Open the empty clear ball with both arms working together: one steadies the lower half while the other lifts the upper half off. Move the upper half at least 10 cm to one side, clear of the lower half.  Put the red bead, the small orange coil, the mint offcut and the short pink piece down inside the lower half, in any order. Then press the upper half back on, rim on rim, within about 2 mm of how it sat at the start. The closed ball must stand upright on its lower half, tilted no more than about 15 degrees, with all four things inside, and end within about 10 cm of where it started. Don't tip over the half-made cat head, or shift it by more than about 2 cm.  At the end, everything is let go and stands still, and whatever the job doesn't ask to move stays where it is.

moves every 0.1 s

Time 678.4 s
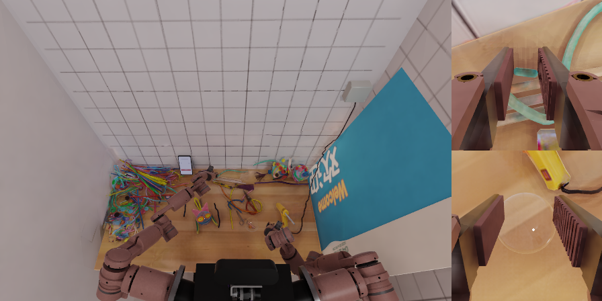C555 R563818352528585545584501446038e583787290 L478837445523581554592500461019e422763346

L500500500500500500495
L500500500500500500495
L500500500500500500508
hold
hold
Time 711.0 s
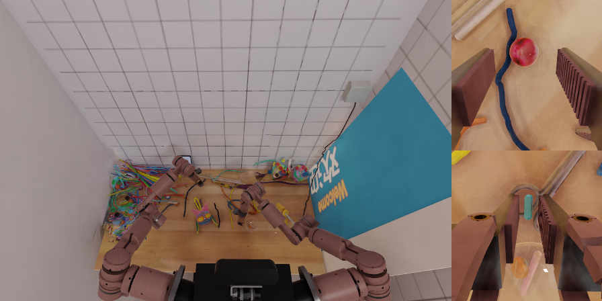C555 R518837366499600501543500590015e569760326 L457826424521596516563499422046e407752354

R500500500
R500500500
R501499500
R501498500
hold
R500500500500500500495
R500500500500500500495
R500500500500500500495
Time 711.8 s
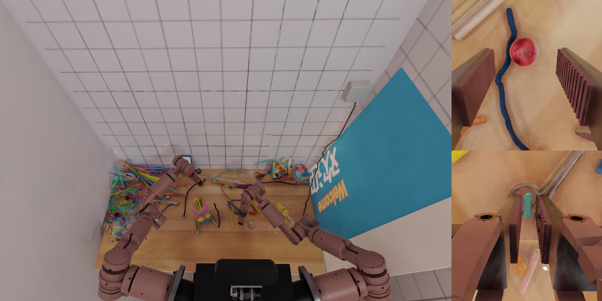C555 R518837366499600501543500590010e569760326 L457826424521596516563499422046e407752354

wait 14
R500501500
R500502500
R500502499
hold
hold
hold
hold
hold
hold
hold
hold
hold
hold
R500499500
R500499500499501500500
hold
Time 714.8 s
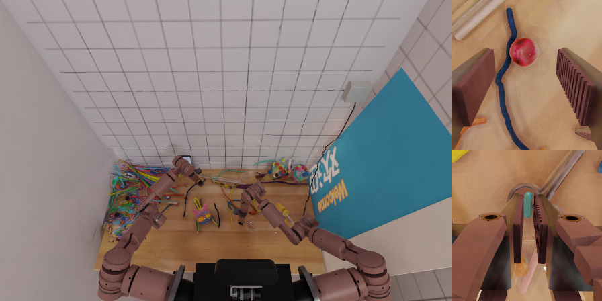C555 R518837366499600501543500590008e569760326 L457826424521596516563499422046e407752354

hold
hold
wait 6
R500500500500500500495
R500500500500500500495
hold
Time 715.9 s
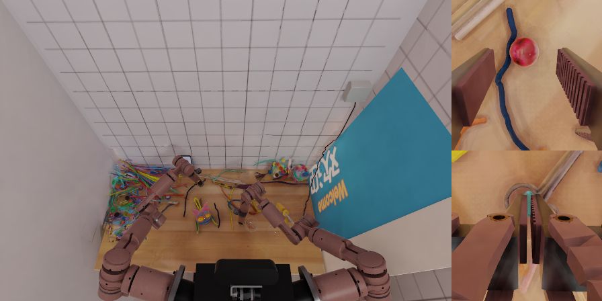C555 R518837366499600500543500590003e569760326 L457826424521596516563499422046e407752354

hold
hold
hold
R500500500500500500509
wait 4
R500501500
R500502500
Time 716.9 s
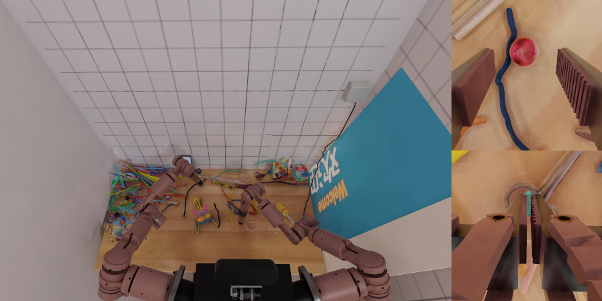C555 R518837366499600500543500590003e569760326 L457826424521596516563499422046e407752354

hold
R500500500
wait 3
R500498500
R500495500
R498495497
R497496493
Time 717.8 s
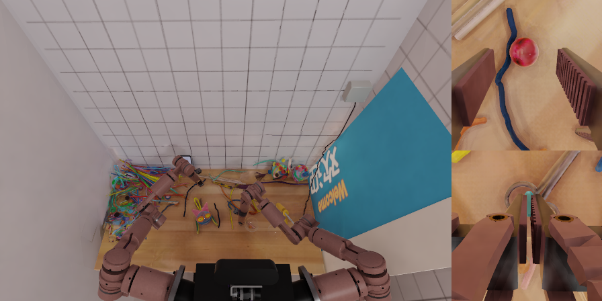C555 R518836366499600500543500590003e569760326 L457826424521596516563499422046e407752354

R495497489
R493499486
R493500486
R494501486
R496504491
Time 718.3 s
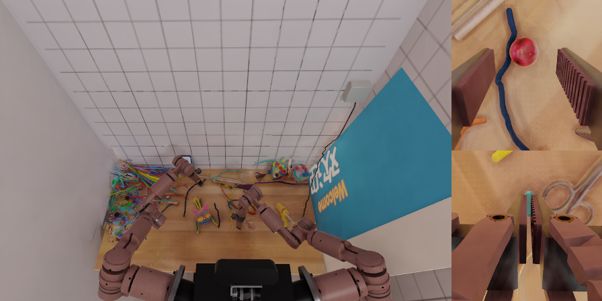C555 R515836359499600500543500590003e568762323 L457826424521596516563499422046e407752354

R498506497e504500504
R500503499e504499506
R501501502
hold
hold
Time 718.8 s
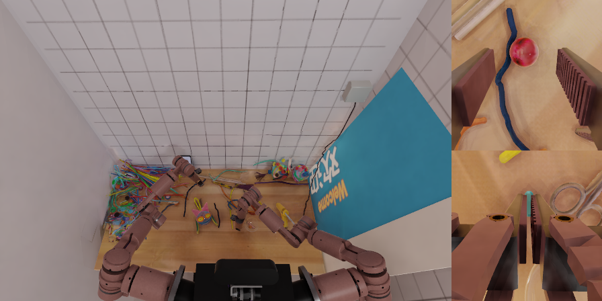C555 R514837358499600500543501590003e569762323 L457826424521596516563499422046e407752354

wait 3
R500501500
hold
R500501500
R500502500
R500502500
R500502500
R501502500e504499505
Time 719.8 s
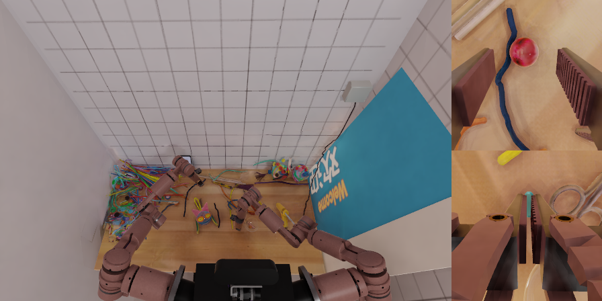C555 R514838358499600500543500590003e569762323 L457826424521596516563499422046e407752354

R501502500e505499505
R501502501
R500502499
R500500500
R500500500
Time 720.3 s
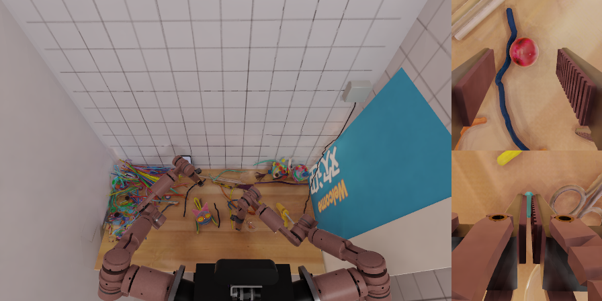C555 R514838358499600500543501590003e569761325 L457826424521596516563499422046e407752354

R500500499
R501499499
hold
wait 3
R500494500
R500489500
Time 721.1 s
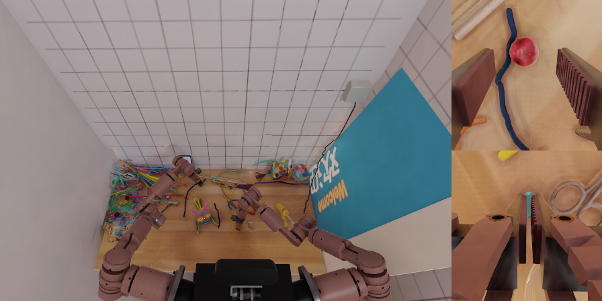C555 R515837358499600500543501590003e570761325 L457826424521596516563499422046e407752354

R499481500
R499473501
R499463501
R500457501
R503460502501503501500
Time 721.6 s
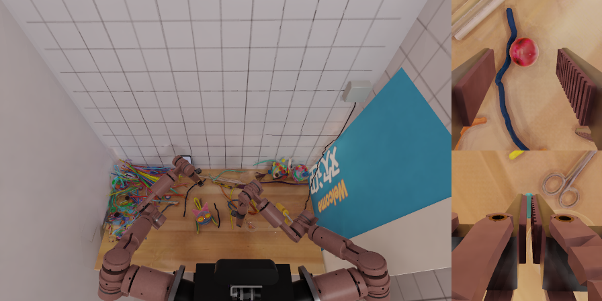C555 R515819358499600500544500590003e569757328 L457826424521596516563499422046e407752354

R506466503501506501500
R516482505502514502500
R525495507503521504500
R528502506503521504500
R526504506503520503500
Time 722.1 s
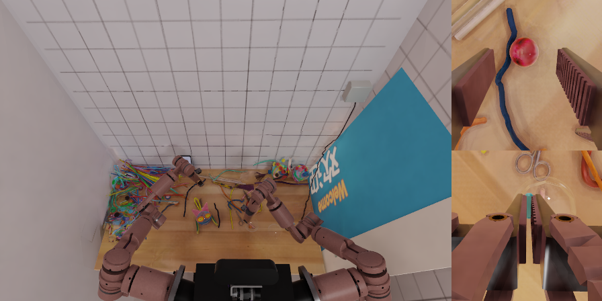C555 R524812360495600505567500575003e575763328 L457826424521596516563499422046e407752354

R517503504502514502500
R511502502501508501500
R505501501500503501500
hold
hold
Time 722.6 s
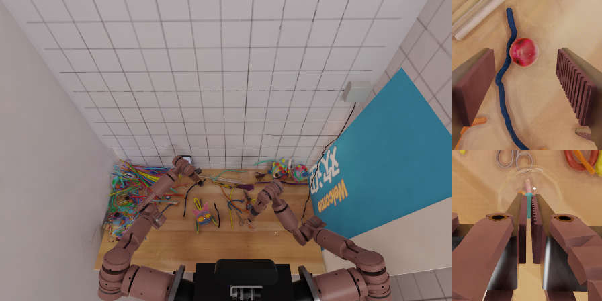C555 R530813361494600507577500564003e579768327 L457826424521596516563499422046e407752354

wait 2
R502505498
R504510496501501499500
R503518498
R501523500
R500525500
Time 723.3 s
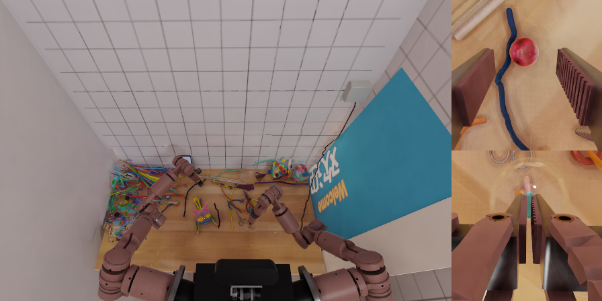C555 R531820360494599508577499563003e580771324 L457826424521596516563499422046e407752354

R499526501
R500521500
R501516500
R500508500
hold
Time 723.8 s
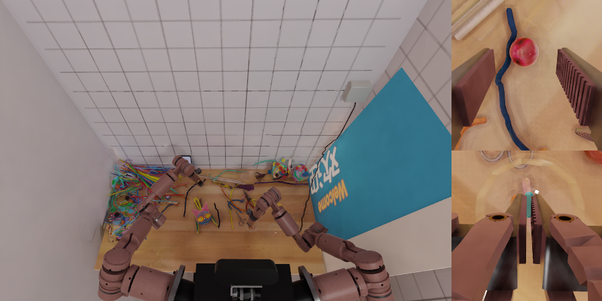C555 R530829361494600508577500563003e582774322 L457826424521596516563499422046e407752354

R500500500500500500514
R500500500500500500512
R500500500500500500508
hold
hold
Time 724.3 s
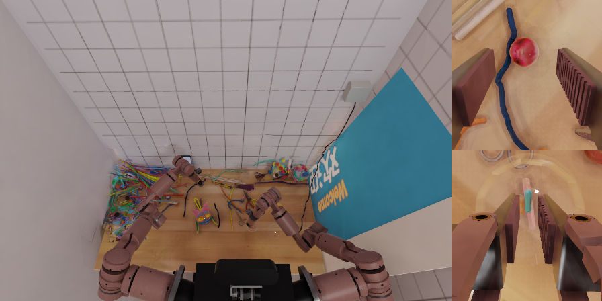C555 R530829361494600508577500563014e582774322 L457826424521596516563499422046e407752354

hold
R500493500
R501487499
R501474499
R501463498
R502464498501502501500
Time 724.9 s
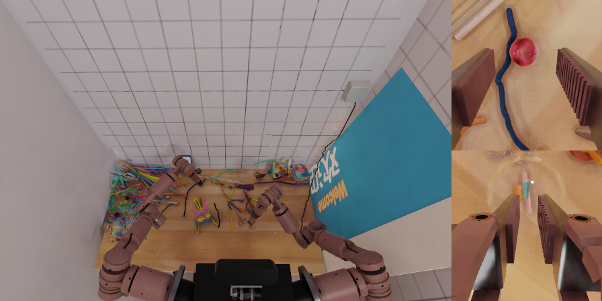C555 R532820360495600507577499563014e580771325 L457826424521596516563499422046e407752354

R505470498502504501500
R512485498505512501505
R517498497508519501505
R521504495510523500508e505520477
R523505495511526500506e505520473
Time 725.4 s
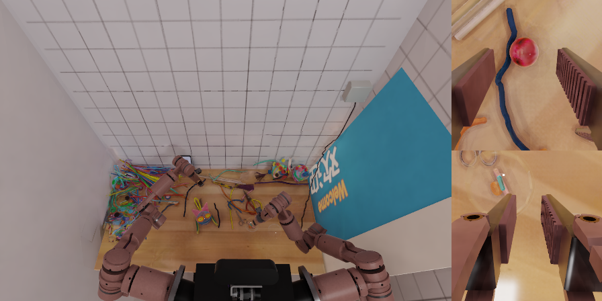C555 R541813358499597523594493534020e582775319 L457826424521596516563499422046e407752354

R523506494510526501508
R523506494510526502506
R523506494511526501508
R523506494511526501505
R523505494510526501508
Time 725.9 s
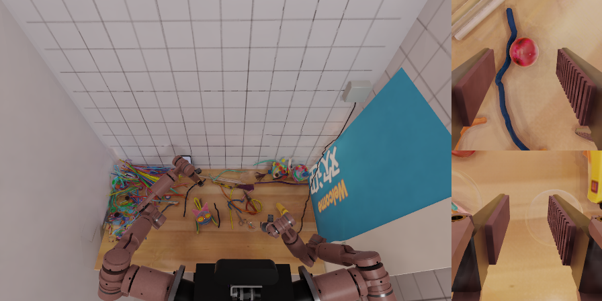C555 R554816355513591539598493482030e585783307 L457826424521596516563499422046e407752354

R524505494510526500506e500510471
R521505494509522500507e499508471
R518506493508520501500
R513503496506514501500
R508502497503508500500
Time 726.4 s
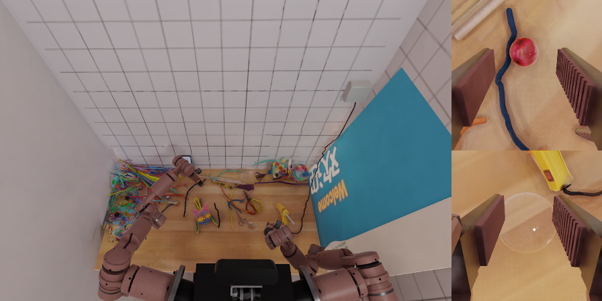C555 R563818352528585545585500448037e585786297 L457826424521596516563499422046e407752354

R504501499501504500500
hold
hold
hold
L500507501
L500514502500499501500
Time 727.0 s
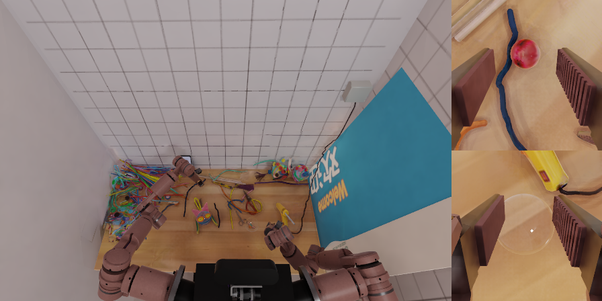C555 R564818352529585545584500446037e585787297 L457827424521596516563499422046e407752354

L501517502
L503517502
L503515502
L502512502
L501507501
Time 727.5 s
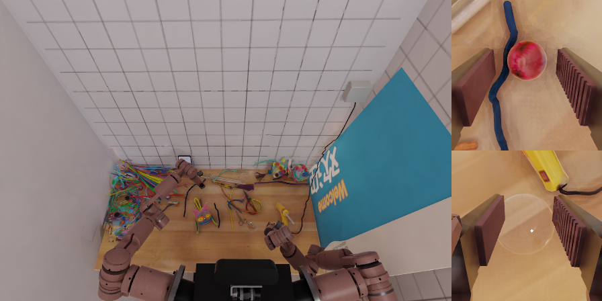C555 R564818352529585545584500446037e585787297 L458836425520597516564500423046e411753354

hold
L501500500500500500495
L500500500500500500495
L500500500500500500490
L500500500500500500490
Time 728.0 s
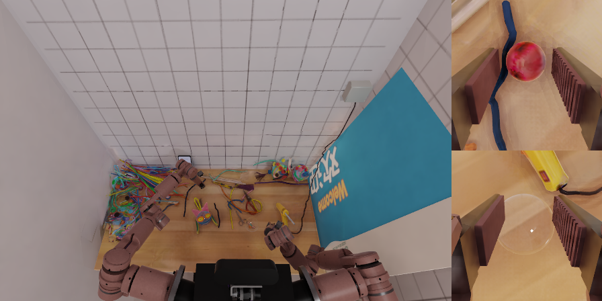C555 R564818352529585545584500446037e585787297 L458836425520597516564500423037e411753354

L500500500500500500490
L500499500500500500490
L500500500500500500490
L500500500500500500490
L500500500500500500490
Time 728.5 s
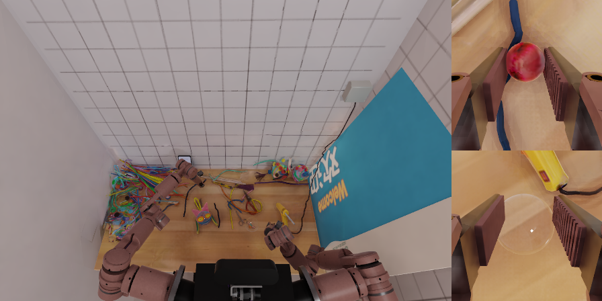C555 R564818352529585545584500446037e585787297 L458836425520597516564500423027e411753354

L500500500500500500495
L500500500500500500495
L500500500500500500495
L500500500500500500505
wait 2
L499496499
L499493498
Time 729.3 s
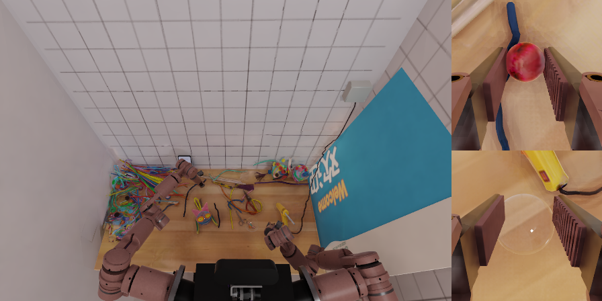C555 R564818352529585545584500446037e585787297 L458835425520597516563500422027e411753354

L497486498
L496480497
L496484498
L498489499
L499495499
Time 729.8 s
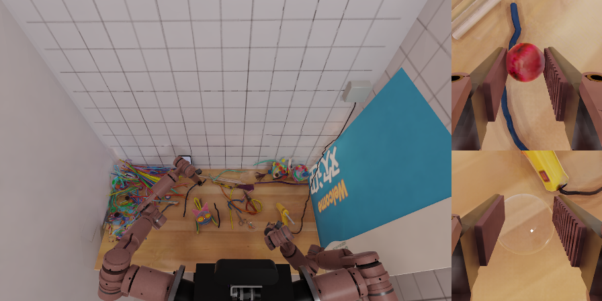C555 R564818352529585545584500446037e585787297 L457828424520597516563500422027e408753354

hold
hold
hold
L500494500
L501488499
L510478494500501500500
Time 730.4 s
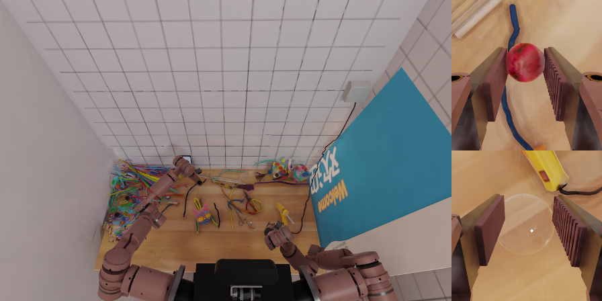C555 R564818352529585545584500446037e585787297 L457826423520597516563500422027e407752354

L519470490500502500500
L533472487500504499500
L544478483500506499500
L549480479500506500500
L551481476501506500500
